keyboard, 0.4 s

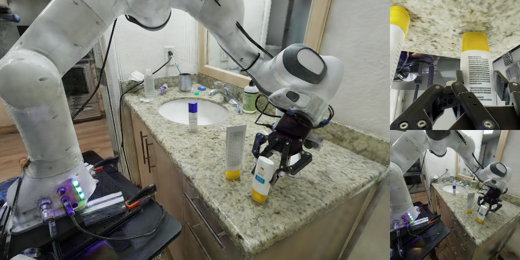R 162 315 399, -57 63 -52, 69 3 -73, 43. Camera 388, 0 44 90, 100 0 0

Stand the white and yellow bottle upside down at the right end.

> r2 w1 x39
